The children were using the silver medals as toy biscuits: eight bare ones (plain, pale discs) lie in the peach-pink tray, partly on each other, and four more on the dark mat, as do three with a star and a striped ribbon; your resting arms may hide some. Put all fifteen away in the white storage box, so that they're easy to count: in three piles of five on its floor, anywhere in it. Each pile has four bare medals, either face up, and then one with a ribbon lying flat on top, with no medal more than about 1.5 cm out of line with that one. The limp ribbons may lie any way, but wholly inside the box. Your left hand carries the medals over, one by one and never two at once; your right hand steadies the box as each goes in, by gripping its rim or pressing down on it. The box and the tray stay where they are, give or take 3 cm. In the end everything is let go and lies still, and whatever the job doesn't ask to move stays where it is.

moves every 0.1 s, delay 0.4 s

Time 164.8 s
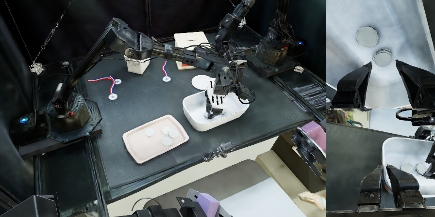C547 R578657413527551419412480458005 L547668394498600500493500400047

L432493477500519500500
L430501477500519500500
L429503479500519500500
L430509478500518500500
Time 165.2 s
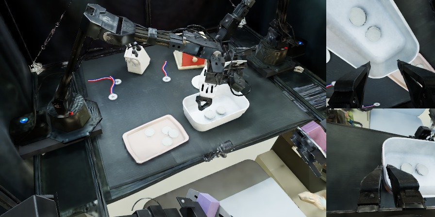C547 R578657413527551419412480458005 L535651389499600500475500403053

L430514479500516501500
L440530482500512502500
L451543487501509502500
L471546493501505502500
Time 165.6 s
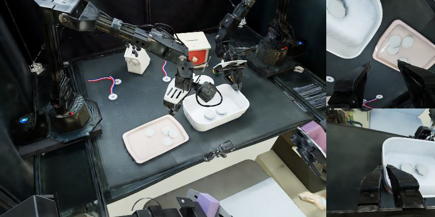C547 R578657413527551419412480458005 L511650381500600500453500412053

L485541497
L493528501
L494518502500499503500
L495511502500499503500
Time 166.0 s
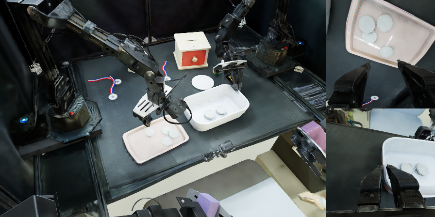C547 R578657413527551419412480458005 L493658374501600500440500420053

L494510502501499504500
L494509502501499504500
L494509502501500503500
L495507502
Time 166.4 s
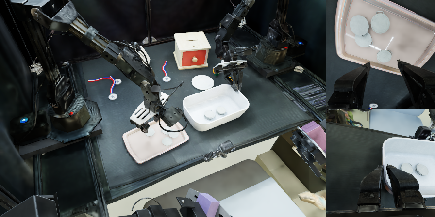C547 R578657413527551419412480458005 L491664374502600500439501421053

L497504501
L499502501
hold
hold
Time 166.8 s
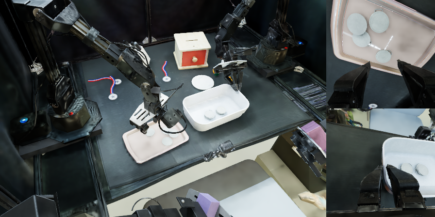C547 R578657413527551419412480458005 L490666374500600500439500421053

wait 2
L499506500
L499511501
L499511500
L499510500
L500509501
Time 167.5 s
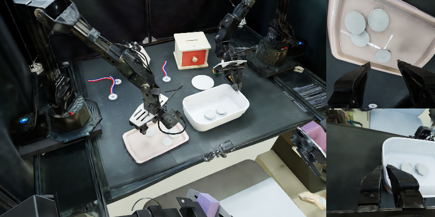C547 R578657413527551419412480458005 L490667374499600501439500421053

L499507500
L500506500
L500506500
L500505500
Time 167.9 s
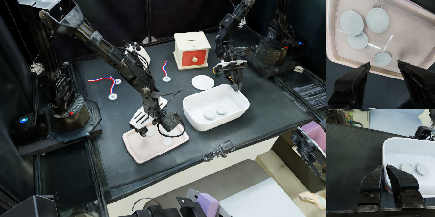C547 R578657413527551419412480458005 L490670374499600501439500421053

L501503500
L500502500499499501472
L499501500499499500472
L500500500500500500482
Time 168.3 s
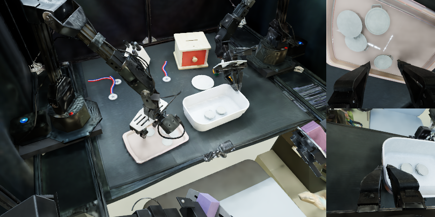C547 R578657413527551419412480458005 L490673374500600501439500421053

L500500500500500500490
L499500500500500500490
L499500500500500501490
hold
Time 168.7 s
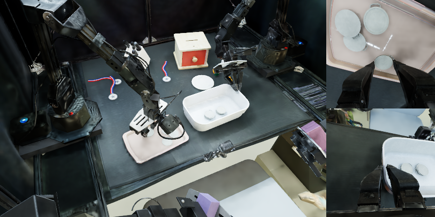C547 R578657413527551419412480458005 L489673374499600500439500421036

L499489500
L499479500500500500490
L507455501
L515436501499500497490
L529431506499491497490
L540433510500482497490
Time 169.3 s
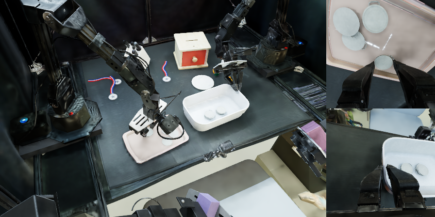C547 R578657413527551419412480458005 L488672374497600501439499421036

L552449515500468497490
L557465517500459498490
L559481518500454499490
L558489518500453498490
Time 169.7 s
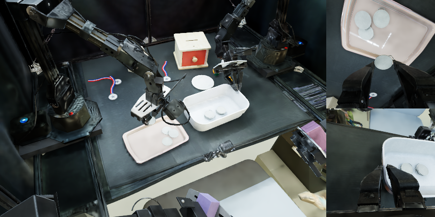C547 R578657413527551419412480458005 L493654375497600501444499417036

L562496519500453498490
L566500520500454498490
L556522517500469498490
L545541514500483498490
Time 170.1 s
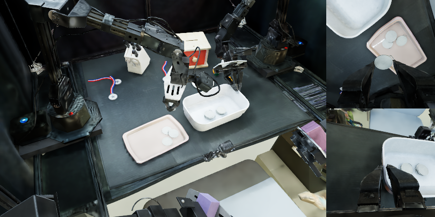C547 R578657413527551419412480458005 L511644381498600501493501400036

L527552508500494497490
L515553504500498497490
L507540502500499497490
L503530502
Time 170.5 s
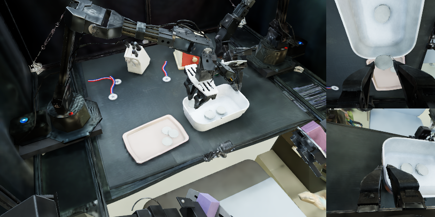C547 R578657413527551419412480458005 L529648386497600500539501408036

L503512502
L503502502
L503495501
L502495502
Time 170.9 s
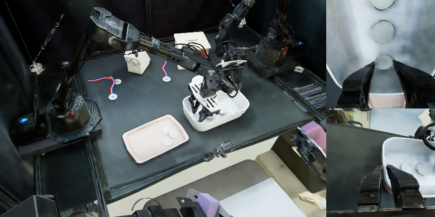C547 R578657413527551419412480458005 L535669387498600500543501410036

L502494502
L503494502
L502494501
L502495502
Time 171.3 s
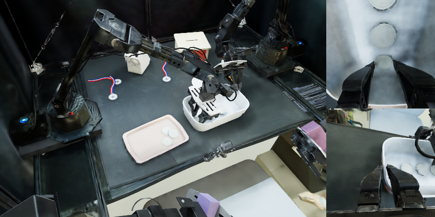C547 R578657413527551419412480458005 L535672387498600500543501410036

L502494501
L502495501
L503494501
L502496500
L501497500
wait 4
L501503500
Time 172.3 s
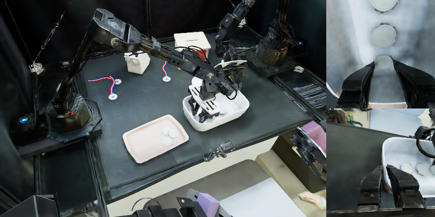C547 R578657413527551419412480458005 L535671388499600500544500410036

L500506500
L500506501500500500514
L499506500500500501512
L498506500500500501508
L497505500
L497506499
L497506500
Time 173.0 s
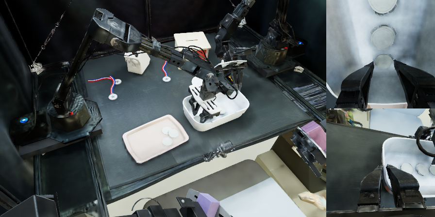C547 R578657413527551419412480458005 L536671388500600500544500410043

L498495499
L497485501500501501500
L499462500500505501500
L502441500500508499500
L499427496500512498500
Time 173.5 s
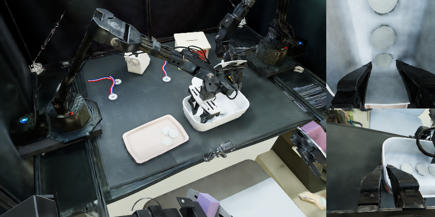C547 R578657413527551419412480458005 L536671388500600500544500410047

L494425492500514497500
L474447477500516498500
L457470463500517498500
L449504457500517499500
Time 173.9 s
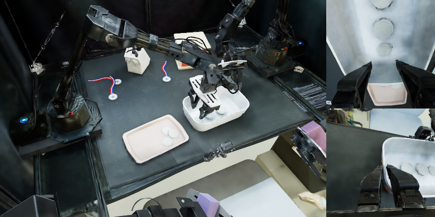C547 R578657413527551419412480458005 L534659388497600500538501408047

L451526458500517500500
L466548473500513500500
L480559485500510500500
L491554493500506500500
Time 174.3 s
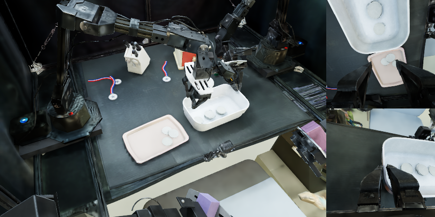C547 R578657413527551419412480458005 L527643383499600500525501403047

L496546497500503501500
L497529497500502502500
L497517497500502502500
L497510497500502502500
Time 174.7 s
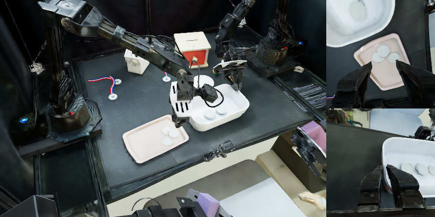C547 R578657413527551419412480458005 L514657373501600500509500400047

L498508498
L497508497500502502500
L497508497
L498505498
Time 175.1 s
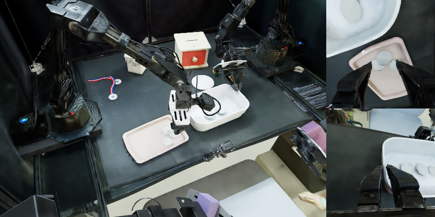C547 R578657413527551419412480458005 L514665373502600500508500400047

L499503498
L499501498
hold
hold
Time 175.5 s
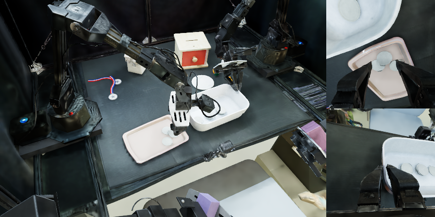C547 R578657413527551419412480458005 L513666373500600500507500400047

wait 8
L500505500
L499511500
L498512500
L498511500
L499510500
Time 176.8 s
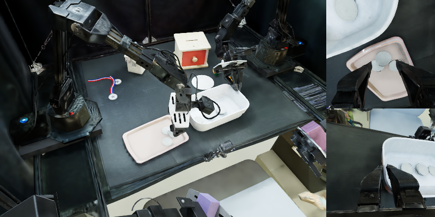C547 R578657413527551419412480458005 L513667372500600500507500400047

L499508500
L499507501
L499507500
L500506501
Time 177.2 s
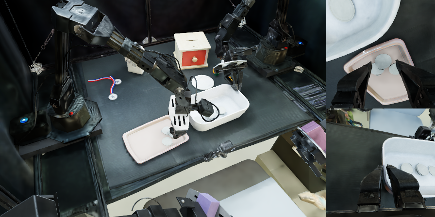C547 R578657413527551419412480458005 L513670372500600500506500400047

L499505501
L499502500501500501478
L499501500501500501478
L499501503501499500487
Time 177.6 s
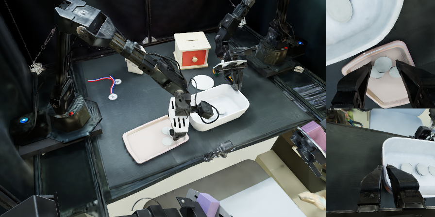C547 R578657413527551419412480458005 L513672372500600500506500400047

L500501503500499500490
L499501503500499500490
L499501503500499500490
L499501502
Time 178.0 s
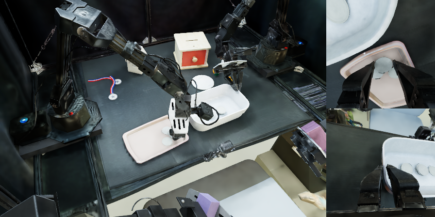C547 R578657413527551419412480458005 L513673371500600500505500400036

L500501502
L500501502
L499501502
hold
L499501502
L499501502
hold
L499501502
hold
L500501502
L500490502
L499480502
L502456503500496500490
L509433503500494498490
L522423510500493497490
L531423516499492497490
L546446529499491497490
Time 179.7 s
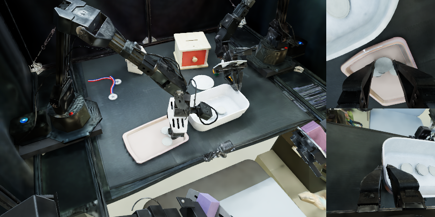C547 R578657413527551419412480458005 L511672371498600501505501400036

L557467538499490497490
L553508535500491498490
L544536530500492499490
L528552516500494499490
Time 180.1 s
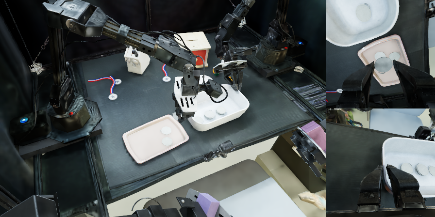C547 R578657413527551419412480458005 L518649376498600501514501401036

L515557506500496499490
L508545501
L503533499
L502516499
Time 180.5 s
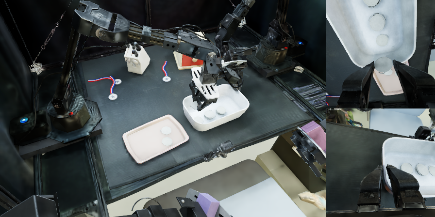C547 R578657413527551419412480458005 L534654387498600501525501403036

L501504499
L502498499
L501497499
L502497500
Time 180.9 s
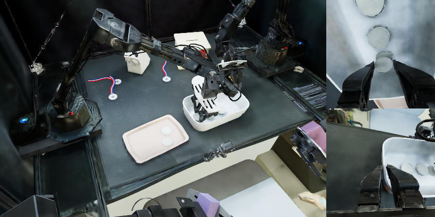C547 R578657413527551419412480458005 L536669388498600501527501404036

L502497499
L502497500
L502497499
L501497500
L501497500
L501498500
L502498499
L502497499
L501498500
L501498500
L501498500
hold
hold
L501498500
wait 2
L500503500
L500506501
L501504500500500499514
L498504500500500500512
L496505500500500501508
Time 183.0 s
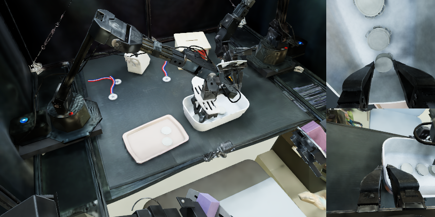C547 R578657413527551419412480458005 L537670388499600501528501404036

L496505500
L497503500
L496504500
L496494499
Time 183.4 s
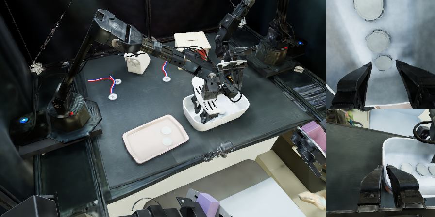C547 R578657413527551419412480458005 L538671388501600501528500404046

L498483500500499501500
L499460499500494501500
L501439499500490499500
L485439492500486498507
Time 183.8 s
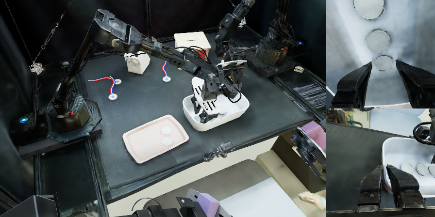C547 R578657413527551419412480458005 L537671388500600501528501404046

L467447486500483498507
L448471477500482499500
L436491471500483500500
L440514472500486500500
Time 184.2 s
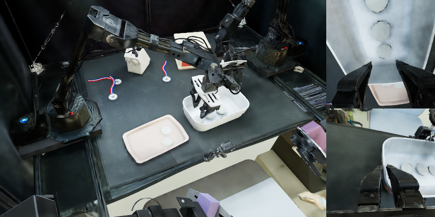C547 R578657413527551419412480458005 L535659388498600501536501407048

L448528477500488500500
L466539485500492500500
L481541493500495501500
L493537497
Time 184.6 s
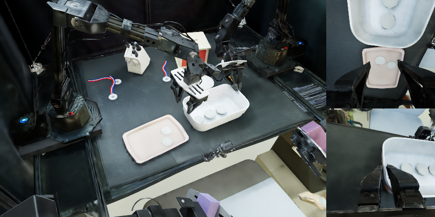C547 R578657413527551419412480458005 L518649381500600501557501418053

L495535498
L496525498
L496516499
L496510499
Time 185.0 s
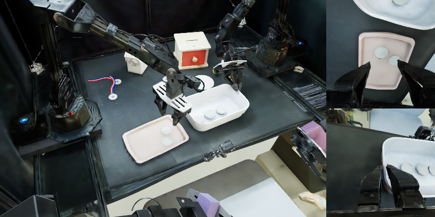C547 R578657413527551419412480458005 L508659376502600500565499424053

L495509499
L496508499
L496509498
L496507500
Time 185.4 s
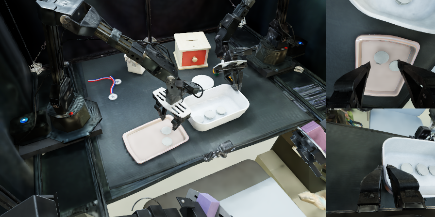C547 R578657413527551419412480458005 L508664376502600500565499424053

L499504499
L499502500
hold
hold
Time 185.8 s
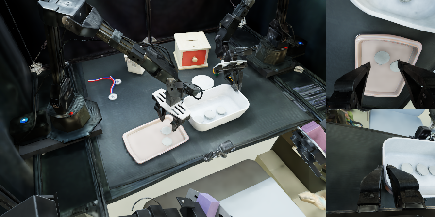C547 R578657413527551419412480458005 L507666376501600500565500424053

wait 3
L498506500
L497510500
L497511500
L499510500
L499509500
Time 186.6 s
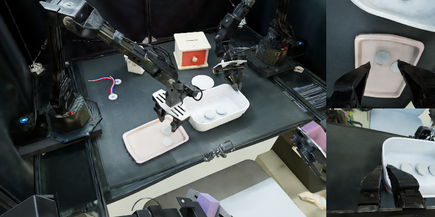C547 R578657413527551419412480458005 L507667376500600500565501424053

L499508500
L500506500
L500507500
L499506500
